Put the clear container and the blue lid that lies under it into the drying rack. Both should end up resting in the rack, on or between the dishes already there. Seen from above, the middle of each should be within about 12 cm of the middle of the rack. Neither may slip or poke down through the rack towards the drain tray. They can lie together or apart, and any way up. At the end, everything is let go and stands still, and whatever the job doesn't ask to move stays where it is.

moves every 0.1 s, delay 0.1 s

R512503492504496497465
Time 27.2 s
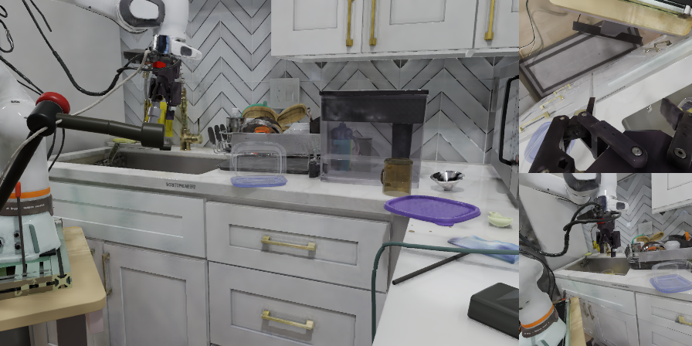C511 R431522543486599500438491578087e330440499

R525507484508491495465
R530509480510490494467
R535511477512487492477
R537512477514484490487
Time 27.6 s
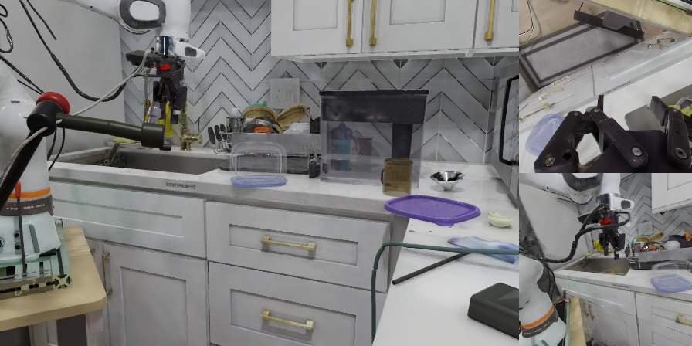C511 R437523539489599506433488573061e331440498

R538512480516482489500
R537513482518481489500
R536512486519481488500
R536512488519481488500
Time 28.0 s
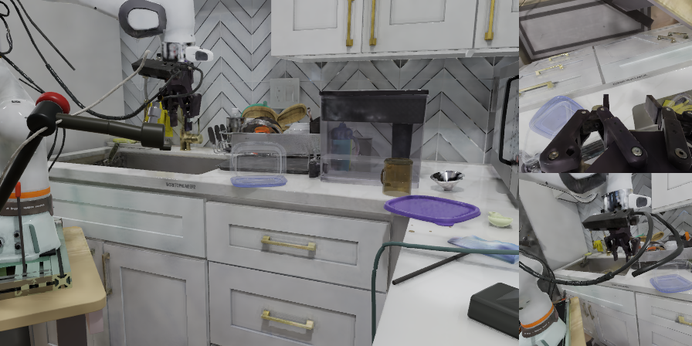C511 R448526531497598520420486559053e333440495

R536512489518481488500
R537512489518480488500
R540512489518480488500
R543511488517481487500
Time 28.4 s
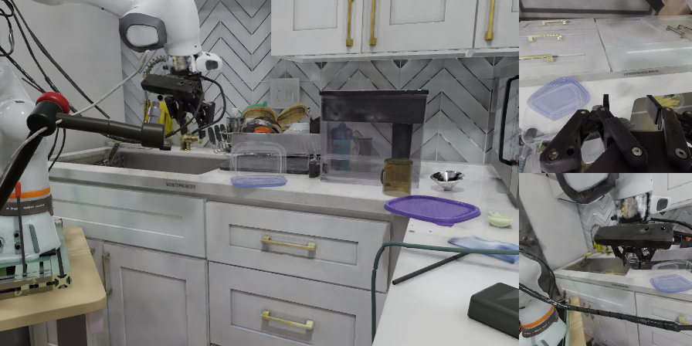C511 R456531527502592538409486540053e339440491

R547511487516482487500
R547511487514483488500
R541508489510486490500
R535507490507489492500
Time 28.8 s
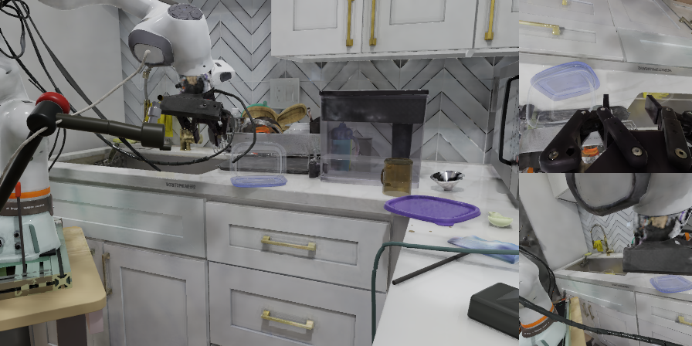C511 R467535523505583555403491522053e350440490

R530504493505490494500
R526502494505491495500
R522502494504492496500
R520501495503494497500
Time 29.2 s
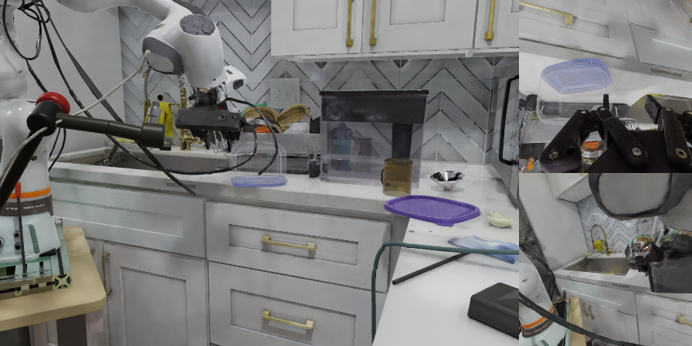C511 R474538521505579561401496513053e361439496

R517500495502494497500
R516500496502495497500
R515499496502495497500
R515500496502495497500
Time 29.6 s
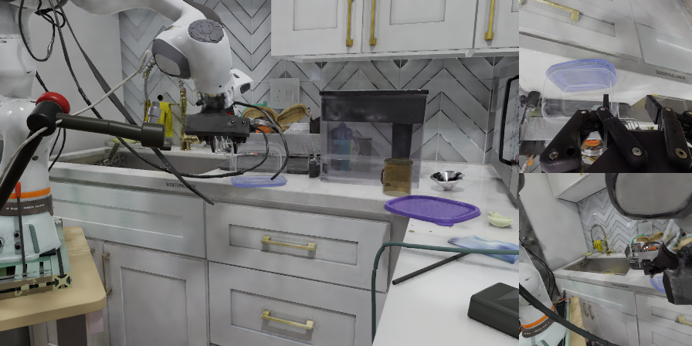C511 R477539520504577564400498509053e368439504

R513499496501496498500
R510498497501497499500
R508497497
R506495497
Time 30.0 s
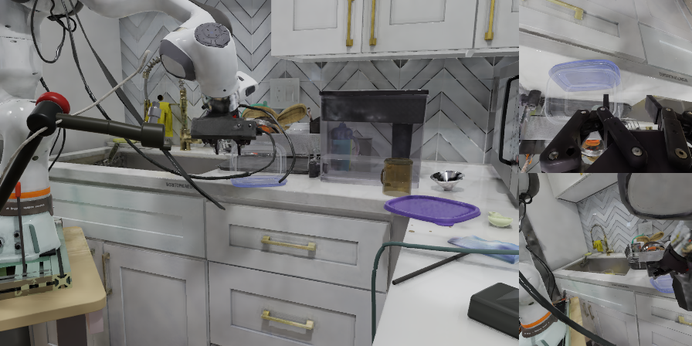C511 R479540520503576565400499506053e373440510

R505494497
R504493497
R503494497
R502496498
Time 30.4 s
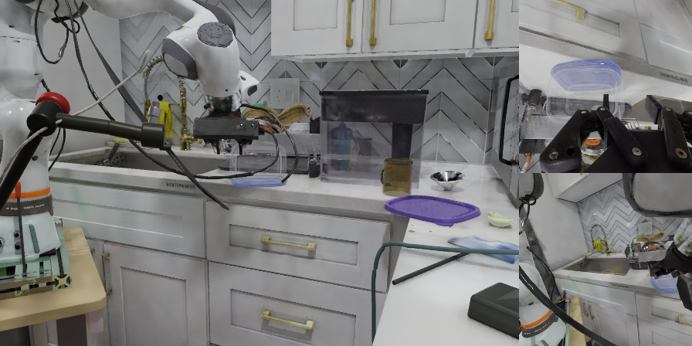C511 R480540519503576565400499505053e375441512

hold
hold
hold
hold
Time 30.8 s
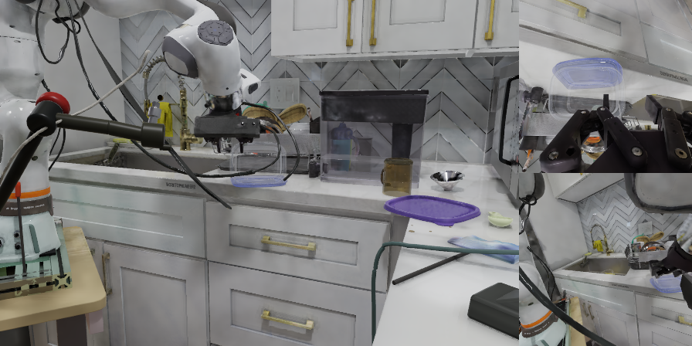C511 R481539519503575566400500505053e375441512

hold
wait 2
R499508514503501499500
R499516527507503498500
R498519528507503498500
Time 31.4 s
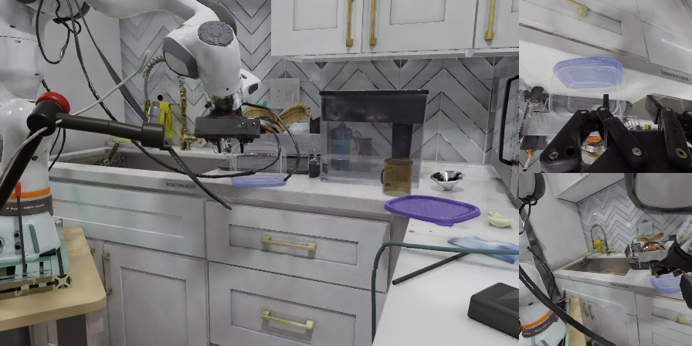C511 R481539520504574567400500505053e376441513

R497525531508504498500
R499526530508504497500
R499525529508505497500
R499520519505504498500
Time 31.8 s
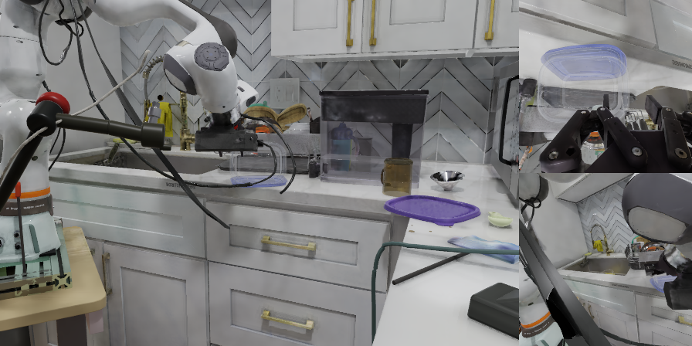C511 R481543530506566575400501508053e377442515

R499518515502503499500
R500514512500503499500
R500513512
R499512511500502498500
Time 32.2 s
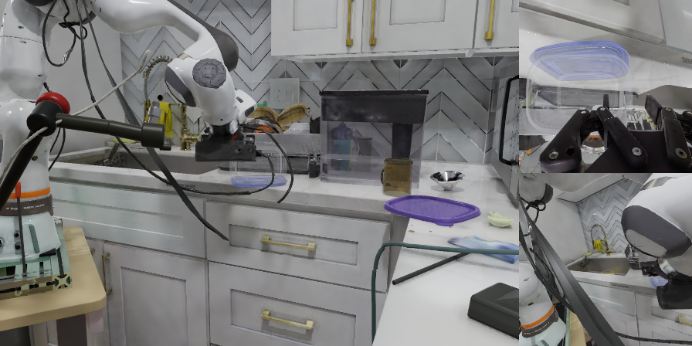C511 R481547536508563577400501509053e379442518

R498512510
R498512509
R498512509
R499511509499502499500
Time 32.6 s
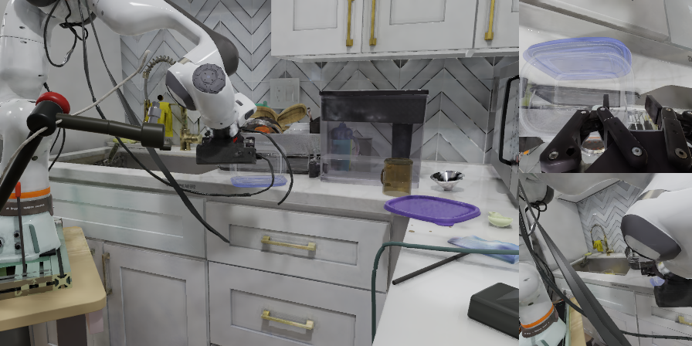C511 R481549539509562578400502510053e379443518

R499511508
R498510505
R498509503
R498508501
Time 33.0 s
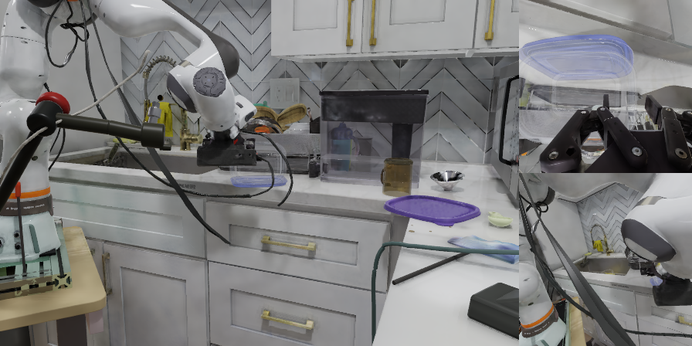C511 R481550541509561578400502510053e380443519

R498507501
R498507501
R497505502
R497502502
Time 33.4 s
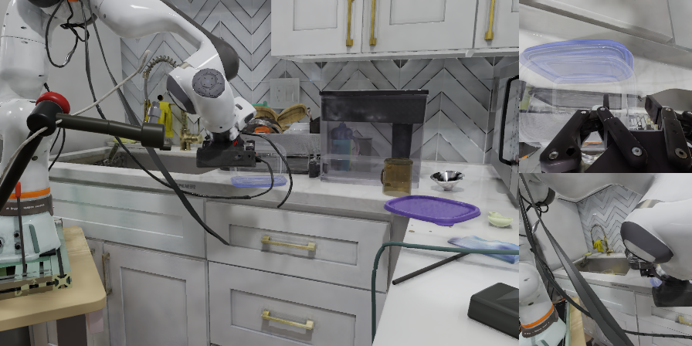C511 R481551541510563577401502511053e380443519

R498498502
R499496501
R500495500
R500496500
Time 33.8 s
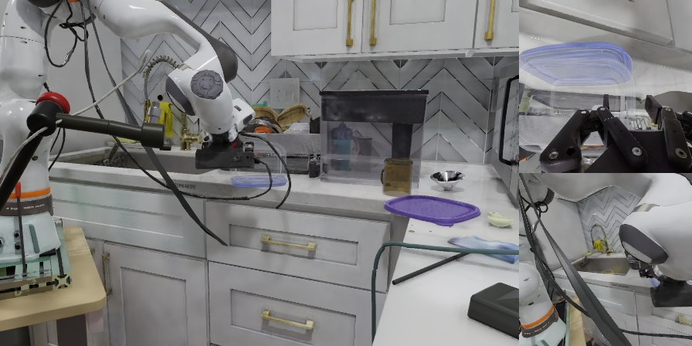C511 R481552541510563577401503511053e379443519

hold
hold
R499501499
R499502499
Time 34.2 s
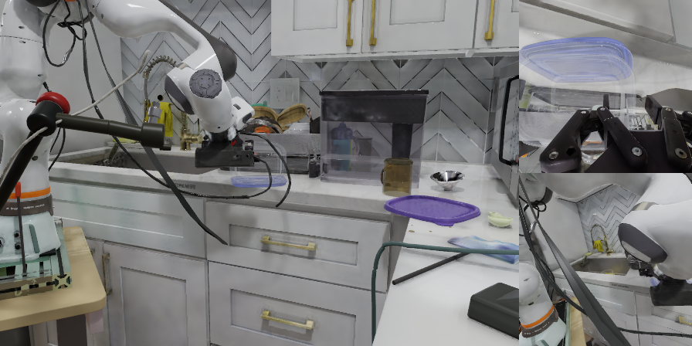C511 R481551542511562578401503511053e379442518

R500502499
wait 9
R500501499500500501460
R500500499500500501460
R500500499500500501460
R500499500500500500460
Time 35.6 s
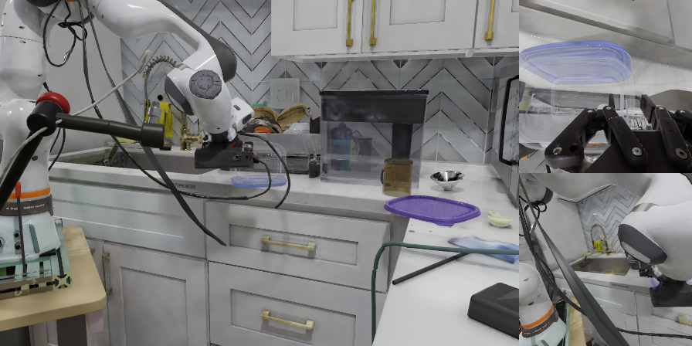C511 R481552541511562577401503512036e379442518

R500499501500500500469
R500499501500500500478
R500498501500500500485
R500499500500500500486
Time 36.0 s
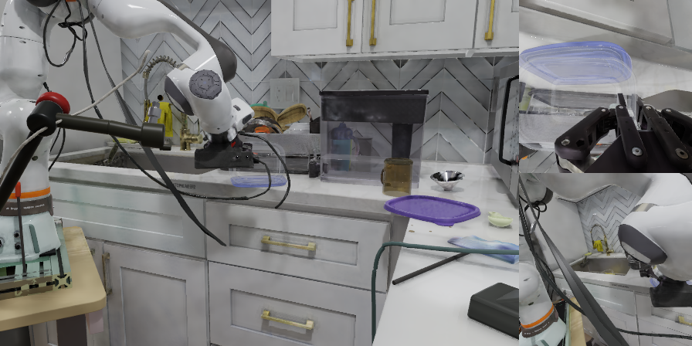C511 R481552541511563577401503512015e379442518

R500499500500500500486
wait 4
R501476503
R502453507498501500490
R503436511491504497490
R503425517486507494490
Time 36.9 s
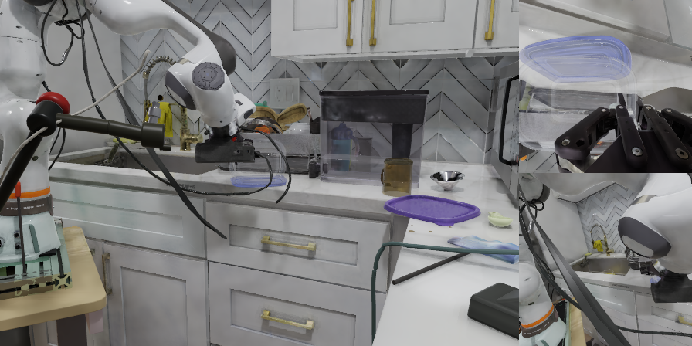C511 R481548541510567574401502511015e375441515

R500426522485509491490
R495432525485510491490
R491448524483511492490
R491462522481511493490
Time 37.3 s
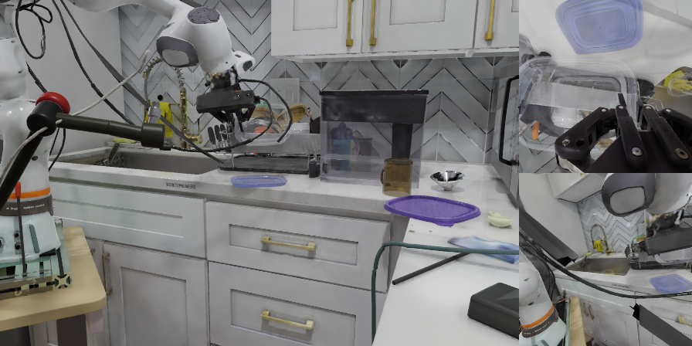C511 R485525546521579558402513518015e359438499

R493474524479511494490
R496481525478511494490
R499488528477511495490
R502491530477511495490
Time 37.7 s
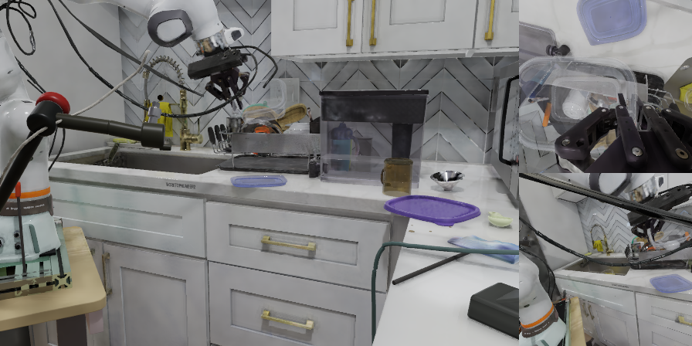C511 R484512554533587536406526524015e350438499

R506495533477511495490
R510499535477511496490
R513505538476511497490
R515508539475512498490
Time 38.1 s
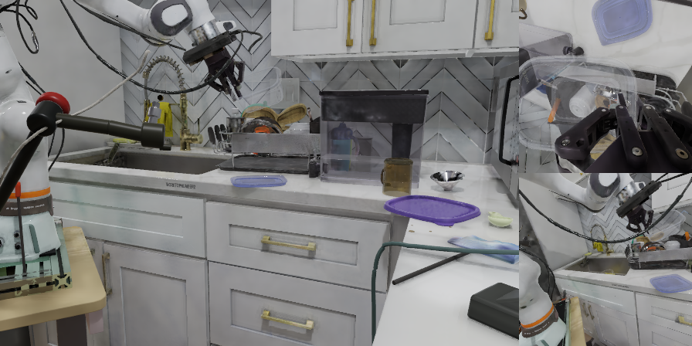C511 R484506566544589511412540525015e349437506

R514510527482509500490
R516510528484509500490
R518509528483509500490
R517508526484509499490
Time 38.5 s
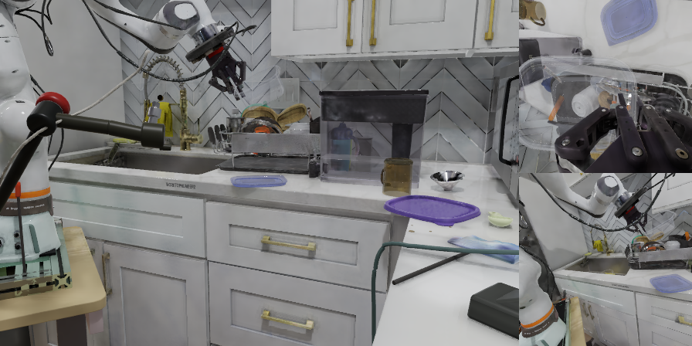C511 R486506577548587491416549524015e356437516

R518508535487507500490
R519510539490506502490
R520510543492505502490
R517511533494504503490
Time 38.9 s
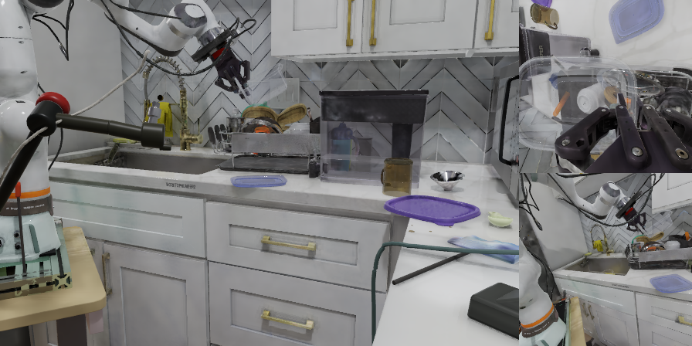C511 R489505587550584479419554523015e365439524

R519513534495503503490
R521513535496502503490
R523513540496502503490
R518513532497502503490
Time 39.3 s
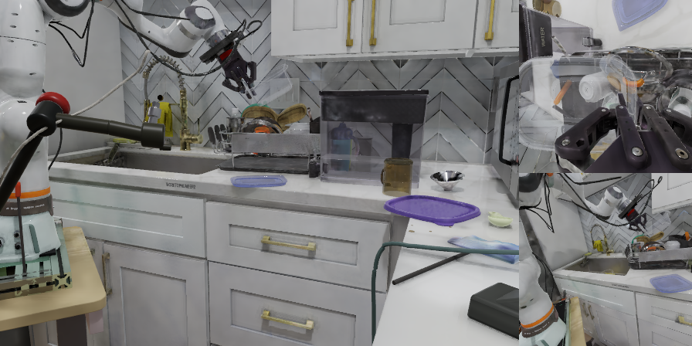C511 R494505597551583477420555523015e373443531

R519518534497502503490
R521521535497502503490
R522522537496502503490
R519522532496502504490
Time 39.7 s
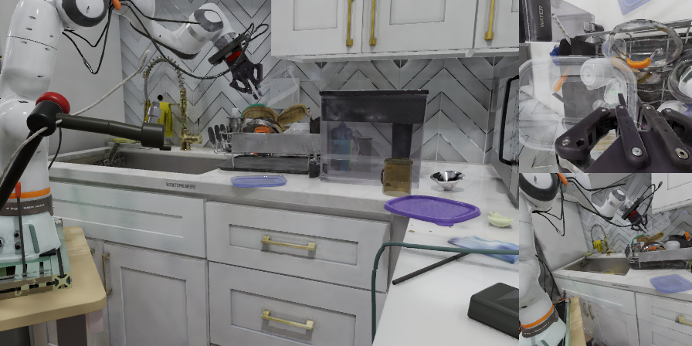C511 R500506607551583477420555523015e381448538

R516526526497502504490
R514529520497501503490
R511529516497501503490
R508528513496501503490
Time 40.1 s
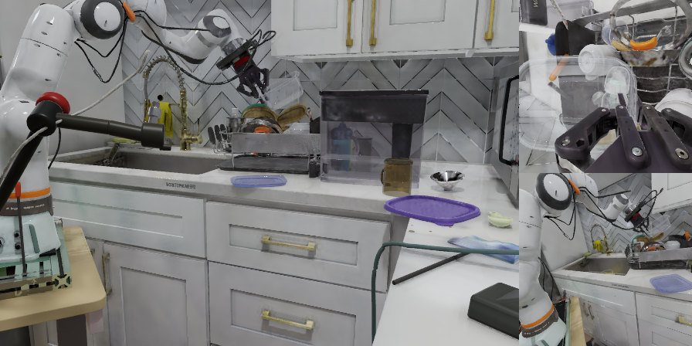C511 R505510614550583476419555523015e387454544

R506525512497501502490
R504522510497501502490
R503521509497501502490
R502520508497501502490
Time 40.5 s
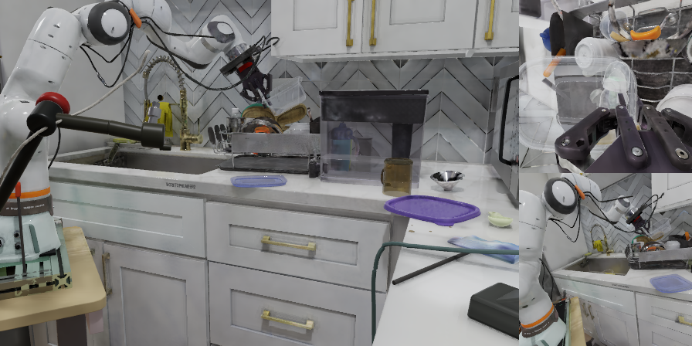C511 R507514617549584476419554523015e390457547

R502521508496501502490
R502521507496501502490
R501519506496501503490
R500517504497501503490
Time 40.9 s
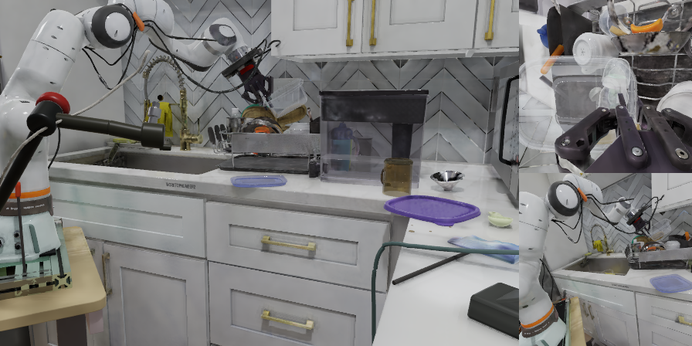C511 R508516619550583476420555524015e391458548

R499515502497501503490
R497514501496501503490
R496514501496500503490
R496514501496500503490
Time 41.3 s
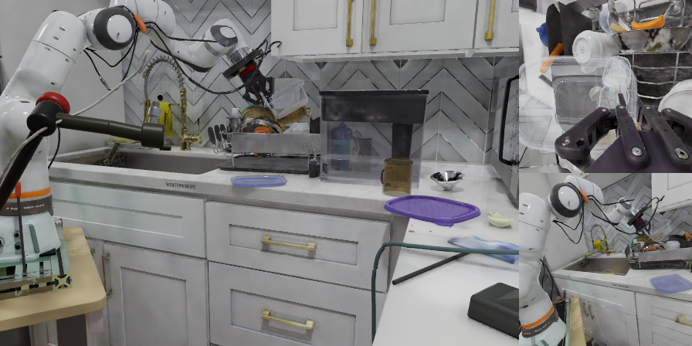C511 R509516619549584476420554524015e392460549

R497513502497500502490
R499509501
R500504500
hold
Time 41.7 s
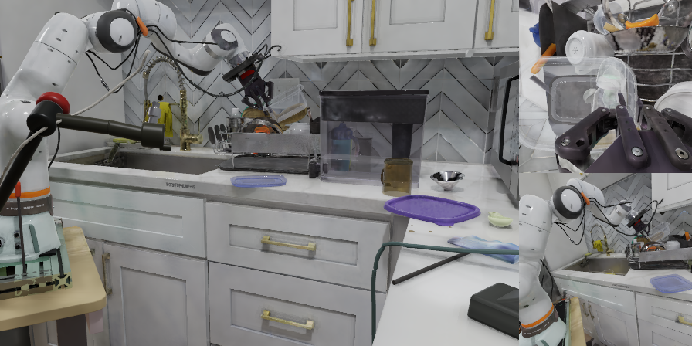C511 R508520620548584473419554523015e393461551

R500497498
R500497499
R499498499
hold
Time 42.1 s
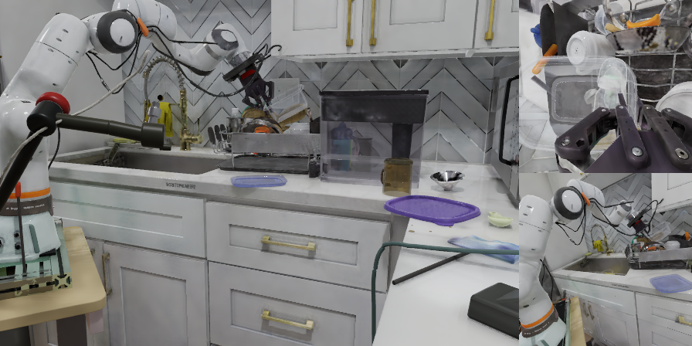C511 R509520619548584473419554523015e393462551

hold
R498501499
hold
R498501499
R498501499
R498501499
R498501499
R498501499
R498501499
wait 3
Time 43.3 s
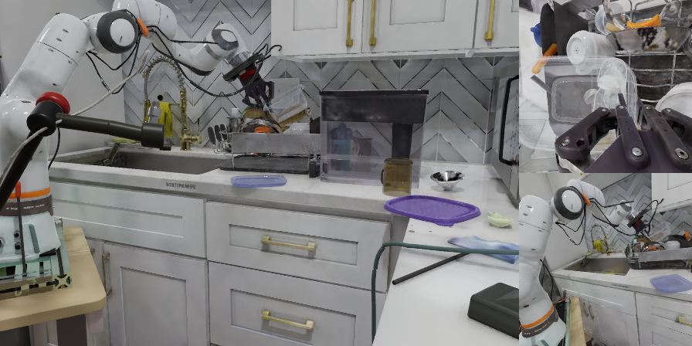C511 R508520619548584473419554522015e393461551

hold
hold
hold
hold
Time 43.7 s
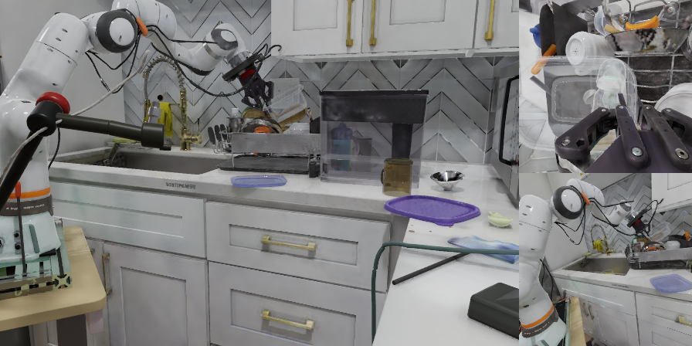C511 R508520619547584473418553522015e393461551

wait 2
R500503501501500501490
R499505502
R498507502501500502490
R497508502501500503490
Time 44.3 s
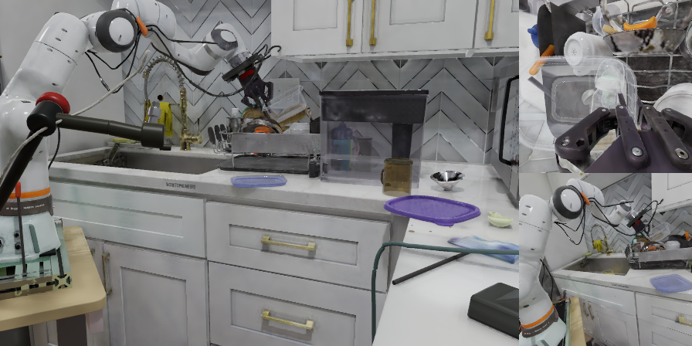C511 R507521619547584473418553523015e393461551

R498510502502499503490
R500510502501499503490
R501510502501499503490
R502511503501499503490
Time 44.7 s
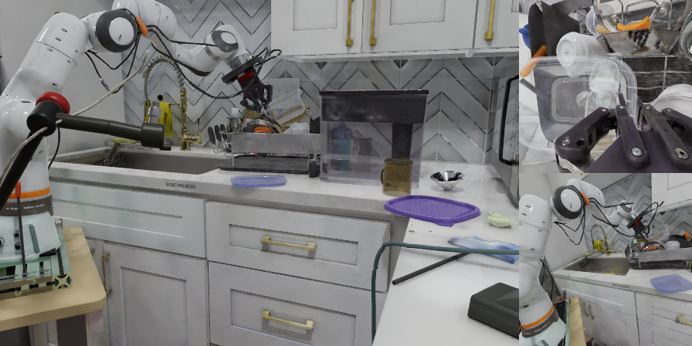C511 R506523619544586474416550523015e393461550

R502512504502499503490
R503511504
R503512505502499502490
R504513506502499503490
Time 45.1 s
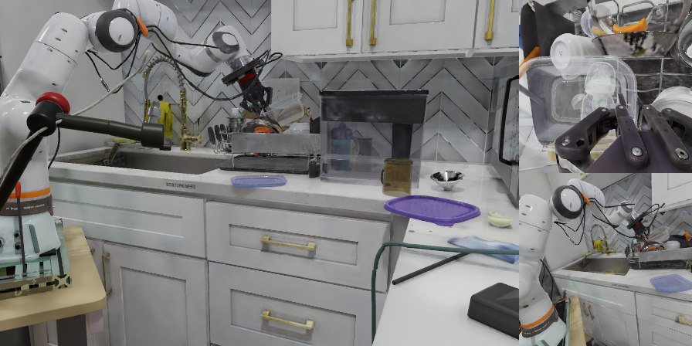C511 R505525618541587474415547524015e393461550

R504512507502499502490
R505512507
R505513507501499501490
R505511508
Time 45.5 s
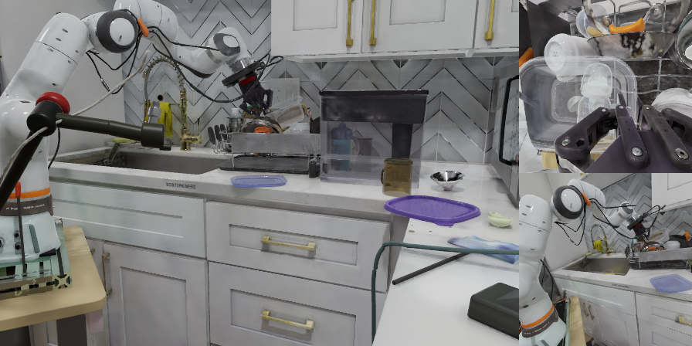C511 R505527618540588474414546524015e394461550

R505512508
R506512508
R506513508
R505515508
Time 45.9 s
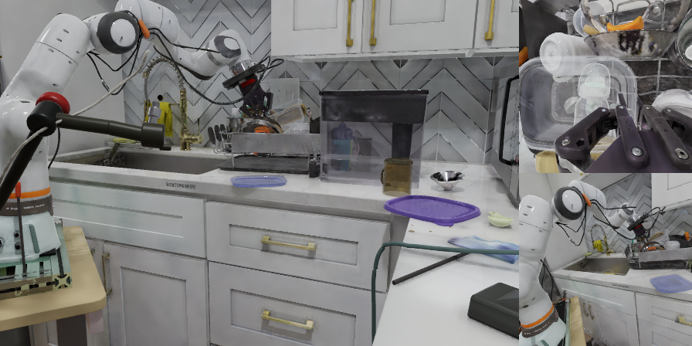C511 R505529618539588474414545524015e394462550

R505516508
R504517508
R504515509
R503518509
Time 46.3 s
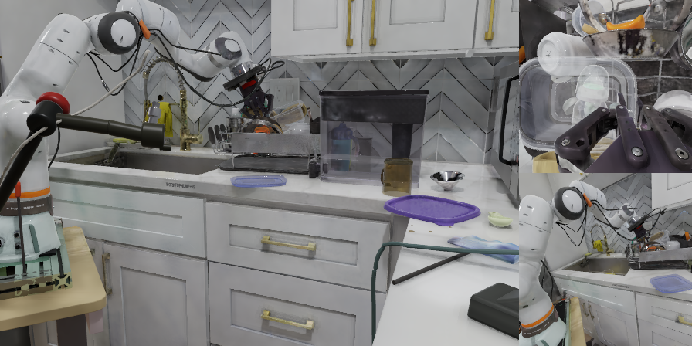C511 R506531618539588474414545524015e394462550

R503520509
R500500500500500500490
hold
hold
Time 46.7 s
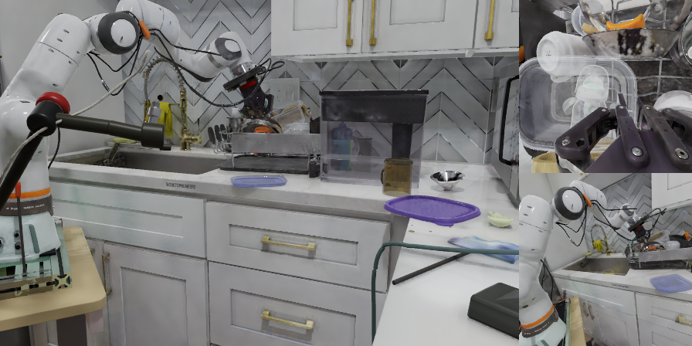C511 R506531618539588474414545524015e394462550

hold
hold
hold
R501500500500500500514
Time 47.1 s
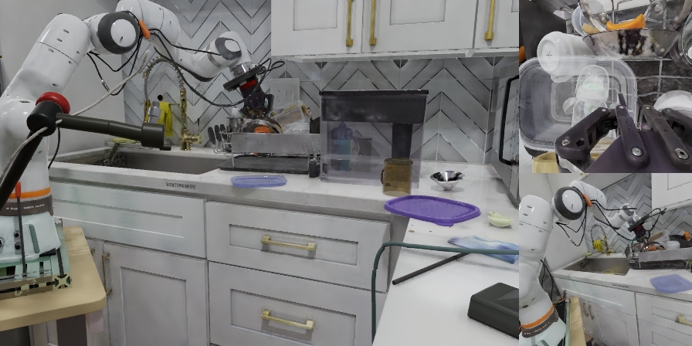C511 R506531618539588474414545524015e394462550

R502500500500500500512
R492480500500500500512
R481461502
R470449491
